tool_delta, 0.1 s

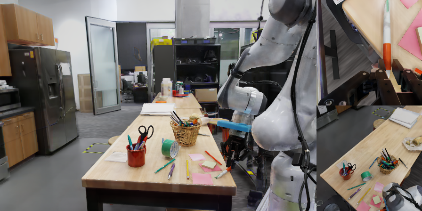R 304 403 799, -30 91 -29, -69 0 73, 15. Camera 421, 0 18 98, 100 1 0

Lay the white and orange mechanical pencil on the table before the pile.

R503504500500500499510
